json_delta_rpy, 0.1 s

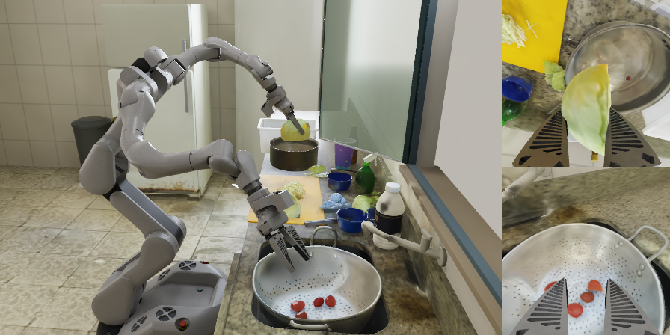R 619 -634 218, 56 -35 -75, -53 -85 0, 69. L 608 311 359, 54 14 -83, -34 94 -6, 74. Camera 604 -1763 920, -10 93 -34, 99 11 0

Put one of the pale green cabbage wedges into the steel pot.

{"right": {"position": {"x": 0.4, "y": -0.5, "z": 1.0}, "rotation": {"roll": 0.0, "pitch": -0.1, "yaw": 0.3}, "grip": 0.58}, "left": {"position": {"x": 0.0, "y": 2.5, "z": -0.1}, "rotation": {"roll": 0.3, "pitch": 0.1, "yaw": 0.1}, "grip": 0.28}}
